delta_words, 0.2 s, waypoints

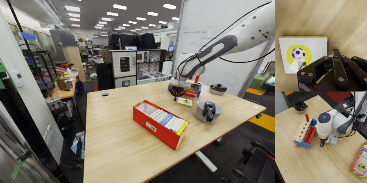R 310 393 652, -2 100 -1, -88 -2 48, 2. Camera 406, 1 45 89, 100 -2 0

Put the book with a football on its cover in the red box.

R right 28 up 3 near 17 ccw 2 tipright 1
